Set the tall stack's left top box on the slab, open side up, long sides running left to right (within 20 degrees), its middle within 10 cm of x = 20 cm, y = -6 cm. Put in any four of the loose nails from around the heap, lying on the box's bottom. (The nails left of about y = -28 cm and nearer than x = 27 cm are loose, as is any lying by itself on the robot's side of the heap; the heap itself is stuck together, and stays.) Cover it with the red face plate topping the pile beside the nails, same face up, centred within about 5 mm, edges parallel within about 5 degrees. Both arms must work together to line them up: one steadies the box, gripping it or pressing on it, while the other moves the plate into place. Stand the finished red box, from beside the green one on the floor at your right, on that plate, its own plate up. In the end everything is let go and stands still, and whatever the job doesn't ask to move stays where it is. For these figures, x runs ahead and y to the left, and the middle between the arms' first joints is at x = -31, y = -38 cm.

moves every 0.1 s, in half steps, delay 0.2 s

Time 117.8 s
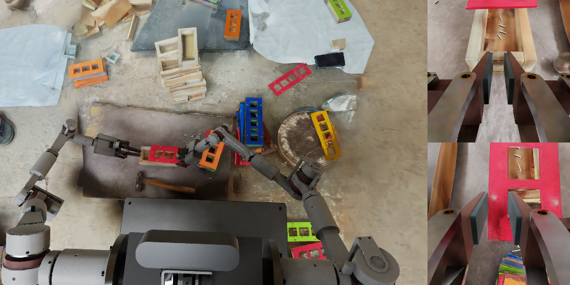C570 R456842355450587502511504599021e569760306 L410852368581559494493500400012e345757298

R482506499e477494498
R494500500
hold
hold
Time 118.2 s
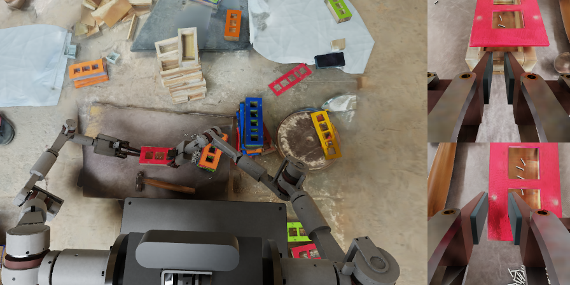C570 R448845355450587503506500600021e559759305 L410852368581559494493500400012e345757298

hold
R501506499e500502497
R503518497500502497490e495506493
R504520496e493506490
R501510496e498504496
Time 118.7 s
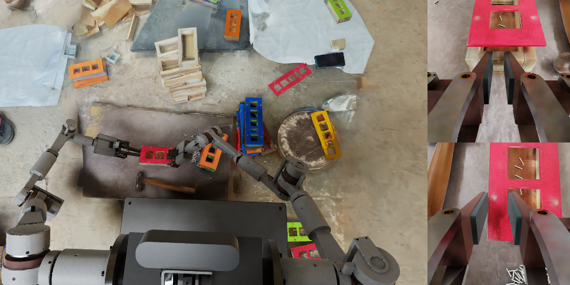C570 R448846356450587503506500600021e558759305 L410852368581559494493500400012e345757298

hold
hold
hold
hold
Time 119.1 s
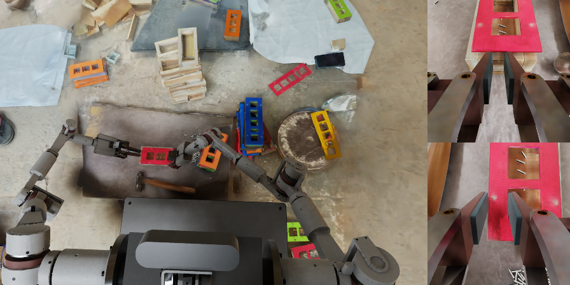C570 R448848355451587503506500600021e557759304 L410852368581559494493500400012e345757298

R496502504e492498500
R486502512e476492500
R485500510e475490501
R490498505e486494501
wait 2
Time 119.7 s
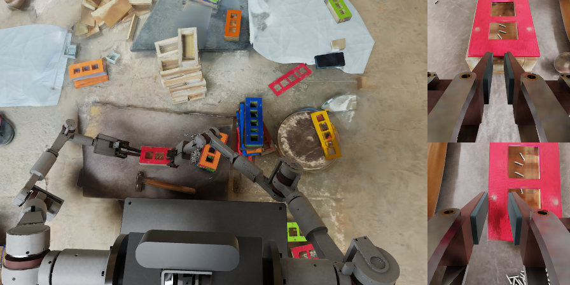C570 R447849357452587503506500600021e554758304 L410852368581559494493500400012e345757298

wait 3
R500500500500500500521
R499500499500500500521
R500500500500500500519
hold
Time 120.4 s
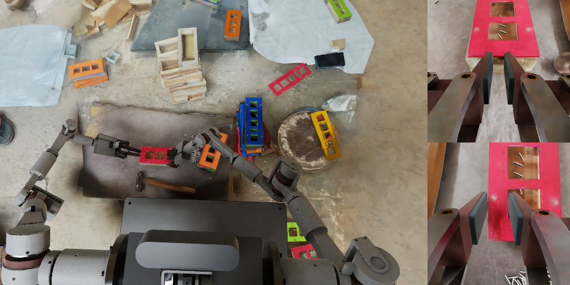C570 R447849357452587503506500600030e554758304 L410852368581559494493500400012e345757298

hold
hold
hold
R500470500 L486466501500500500540
R500440500 L472430501500500500540
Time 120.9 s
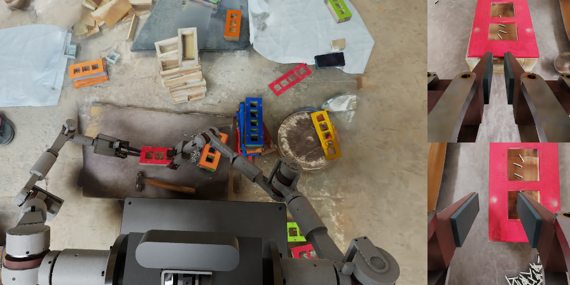C570 R446849357451587503506500600041e554758304 L410852368581559494493500400012e344757298

R520422502 L458418502500500500540
R543410501e560512506 L451412503500500500528
R531446504e534516493 L468450503501500501515
R506486503 L489488500501500501506
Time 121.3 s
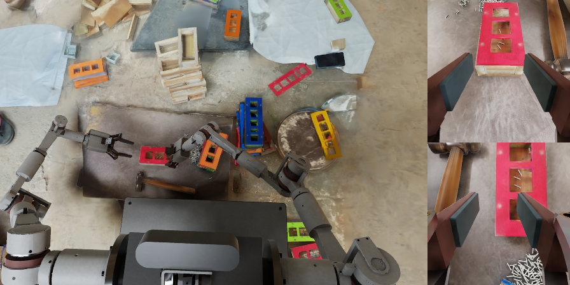C570 R448835356451587503506500600041e560756308 L404838368581559494493499400059e336753295

hold
hold
hold
R508502500500498503500e511504500
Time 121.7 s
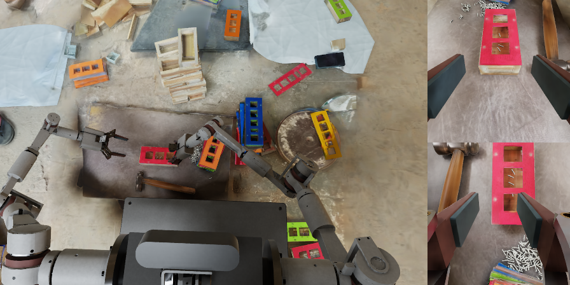C570 R451831357451587503506500600041e565758307 L402834368580559495493500400069e332750293

R533504500499496507500e539512496
R568508503498494511500e576520491
R598508500498490517500e610526482
R626504497499490521500e637528469
R642498487504490523500e652524453
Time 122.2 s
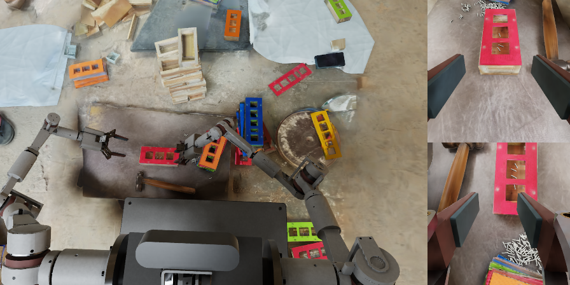C570 R460831356445583500501501600041e576761305 L402834368580559494493500400069e332750293

R659492481507490522500e663516438
R660482474508492524500e660504427
R652474469511494521500e648494422
R643472463512496517500e633484418
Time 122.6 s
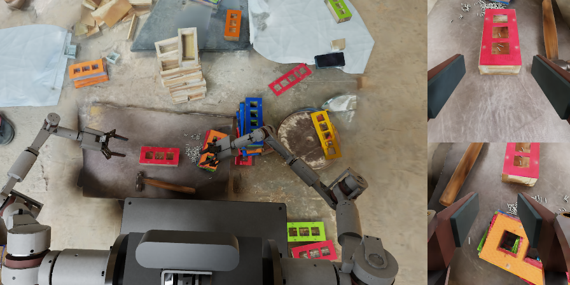C570 R489829353431572497492496600041e606765295 L402834368580559494493500400069e332750293

R619470466512496514500e609480426
R591476472507498510500e580480443
R556486484504500504500e545486466
R522496493e519494485
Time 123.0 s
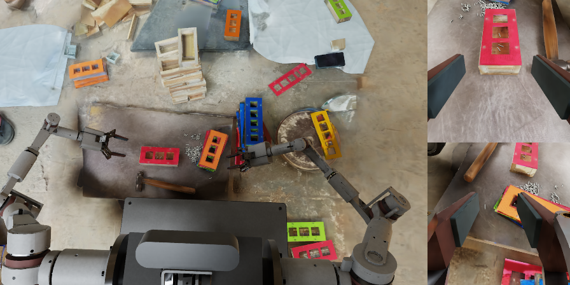C570 R516822346422563500489486598041e632763280 L402834368580559494493500400069e332750293

R504500498
hold
hold
hold
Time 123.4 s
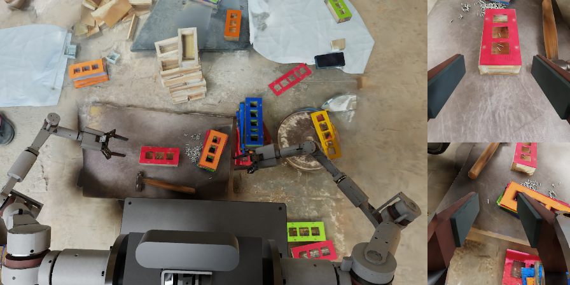C570 R521821345421562501489485598041e638761275 L402834368580559494493500400069e332750293

R515512490e509500487
R561544461498504496500e533498446
R619584419497508492500e565490394
R669610370495510487500e589470351
R706616328494510480500e599440328
R732604287492506473500e602404316
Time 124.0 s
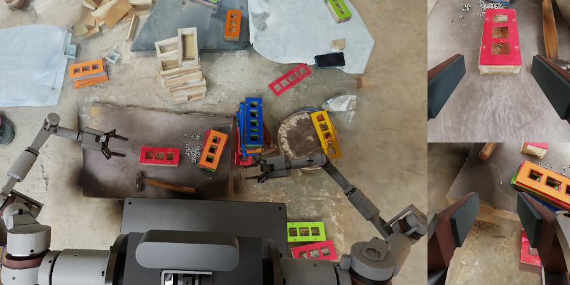C570 R537832333423564503492485598041e646758261 L402834368580559494493500400069e332750293

R741576266492500468500e594368328
R727542260492496468500e578344354
R705508275490490469500e558336390
R676484303489488471500e542344425
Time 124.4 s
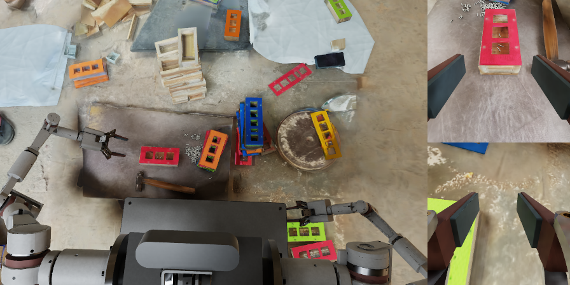C570 R584852289437578502491490599041e666738226 L402834368580559494493500400069e332750293

R630474353491488478500e527374457
R576478412495492487500e513422480
R534490466497498494500e504468493
R507498493
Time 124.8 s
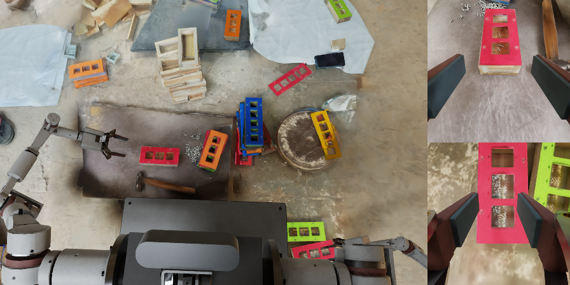C570 R617849253453588493482498598041e675710211 L402834368580559494493500400069e332750293

hold
hold
hold
R507520498e497516500
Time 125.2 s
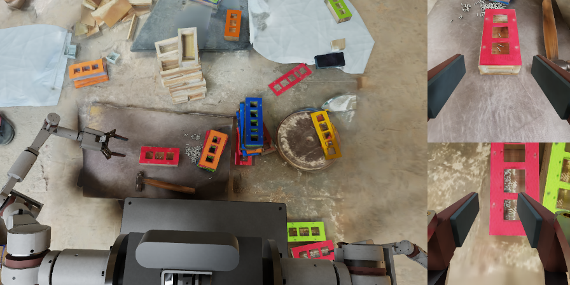C570 R619848251454588492481499598041e675708210 L402834368580559494493500400069e332750293

R521558498e489548500
R520566496e486556501
R506534497e492530500
R499508499
hold
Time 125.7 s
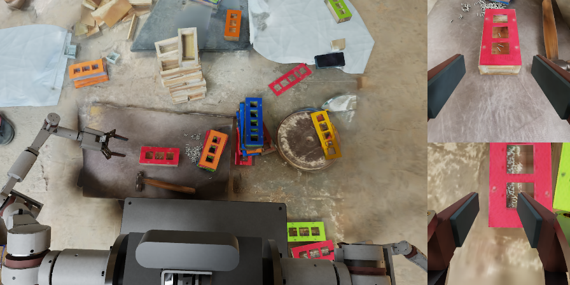C570 R623858251454588492481499598041e673715210 L402834368580559494493500400069e332750293

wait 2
R497506497
R493514493
R491520492
R488524495
R486524498e487530488
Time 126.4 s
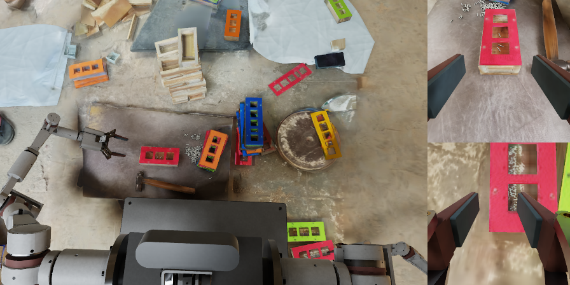C570 R621860250454588492481499598041e672717210 L402834368580559494493500400069e332750293

R486522498e485528486
R491512498501500501460
R499502499501500501460
R500500500500500500471
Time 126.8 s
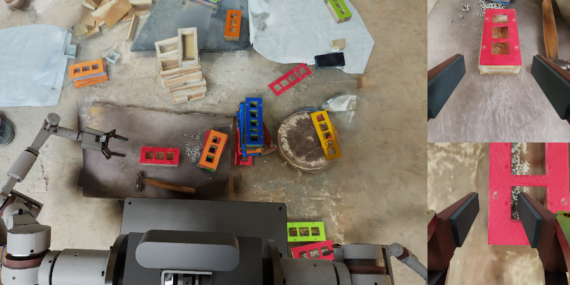C570 R619865249454588492481499598035e670722208 L402834368580559494493500400069e332750293

R500500500499500499478
R500500500500500500478
R500500500500500500478
R500452500
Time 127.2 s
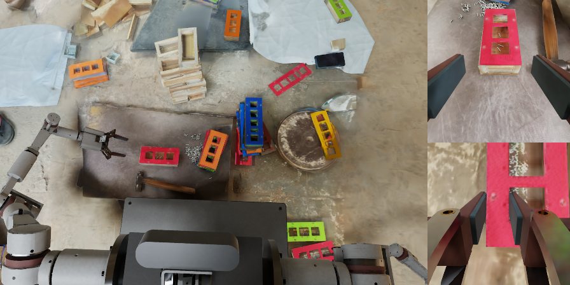C570 R619865249453588492481499598022e670721208 L402834368580559494493500400069e332750293

R500402500
R503386500
R504386498
R504436498
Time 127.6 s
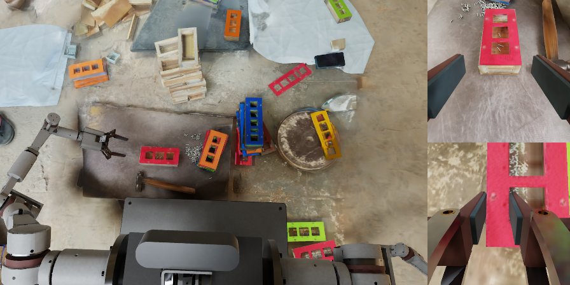C570 R618852249453588492481499598022e673712208 L402834368580559494493500400069e332750293

R506482497
hold
hold
hold
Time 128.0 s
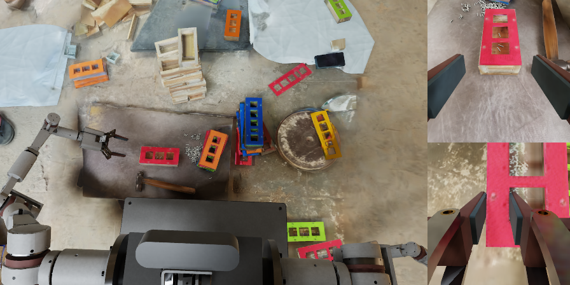C570 R619841249454588492481499598022e675701209 L402834368580559494493500400069e332750293

R480514563506514505490e496540502
R437532701516542515490e481624515
R400524805524558527490e462682541
R411500755518544528490e462648550
R454492618509518514490e480568531
R490496523
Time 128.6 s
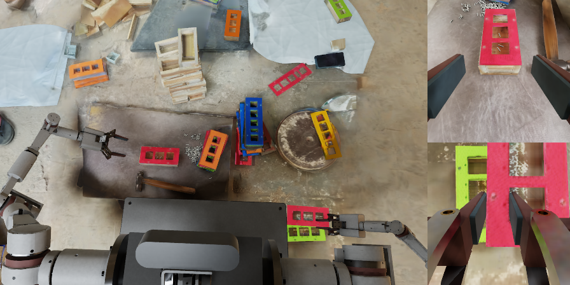C570 R606844291444581516512488599022e672721212 L402834368580559494493500400069e332750293

hold
hold
hold
hold
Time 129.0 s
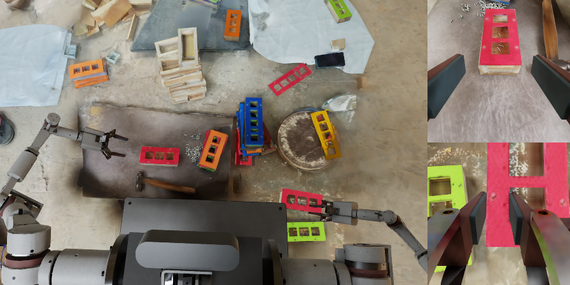C570 R602844299442579521517486598022e669730216 L402834368580559494493500400069e332750293

R485504508499500501490e496514507
R442510531498500509490e484546526
R383516561496500516490e465586555
R328512589495496520490e444614590
R289498607494490521490e426622625
R257478621494484519490e404618662
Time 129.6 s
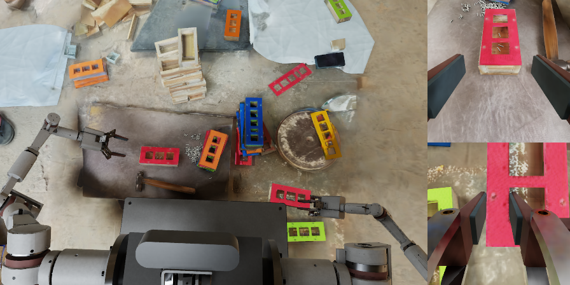C570 R586847307436575518517491598022e663741225 L402834368580559494493500400069e332750293

R246456625498478511490e387594690
R253438614499474504490e378558700
R266424597503474497490e370526699
R305422584507478490490e378492679
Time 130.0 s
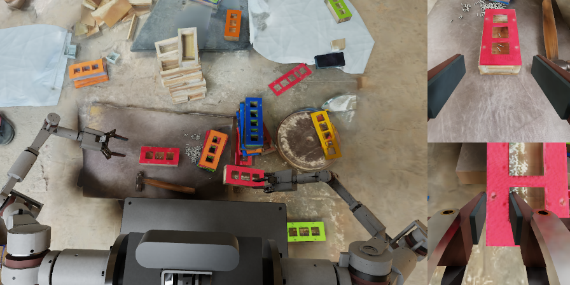C570 R537842330428569505506498600022e644762258 L402834368580559494493500400069e332750293

R344430566509480487490e390474649
R384442548509484487490e412468612
R433462525507492493490e446476564
R473484508e480490522
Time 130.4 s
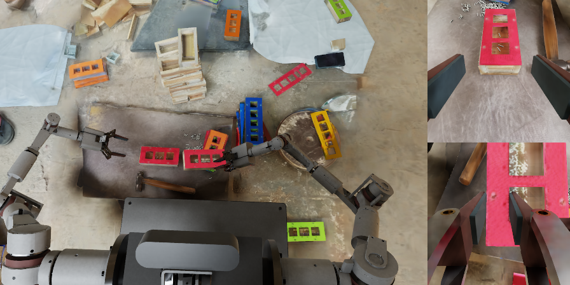C570 R498827347433574497490495599022e620762292 L402834368580559494493500400069e332750293

R496498502
hold
hold
hold
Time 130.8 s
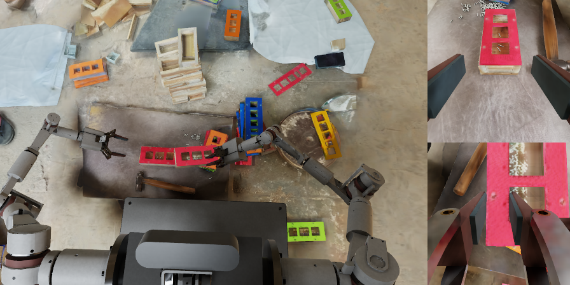C570 R492824349435576497488493599022e614759299 L402834368580559494493500400069e332750293

R489504506499500499490e485500508
R460516520497504494490e451502523
R421528533495510490490e408504535
R387534537495512487490e371502542
R368538531495512485490e347494539
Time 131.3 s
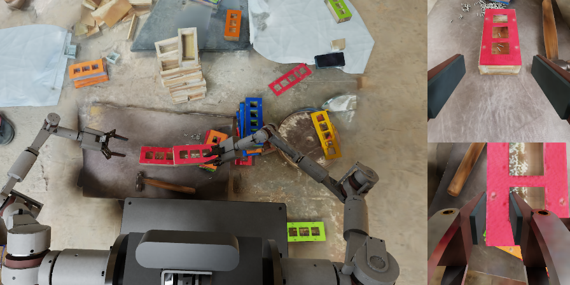C570 R488828352437578498491495599022e607760302 L402834368580559494493500400069e332750293

R359534520495514485490e336486530
R370528511497514483490e344480516
R380518498499510486490e354476504
R406510492501508487490e387478496
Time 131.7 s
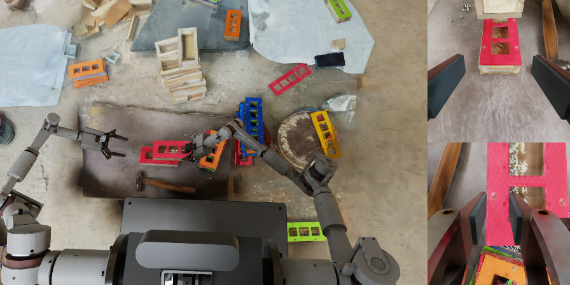C570 R462836359447585502502499600022e578758308 L402834368580559494493500400069e332750293

R446504491501504493490e430484496
R476498494e474494498
R494500497
hold
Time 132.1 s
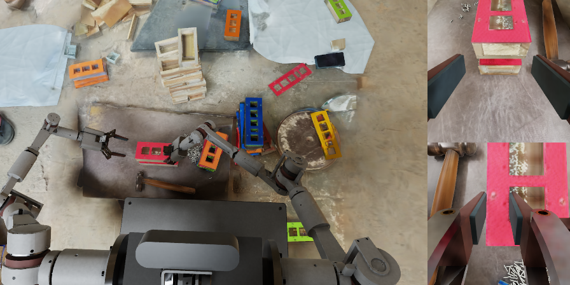C570 R445837357453588504507499600022e557754308 L402834368580559494493500400069e332750293

hold
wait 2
R501512499e496504496
R501534493e490512485
R500538492e488514483
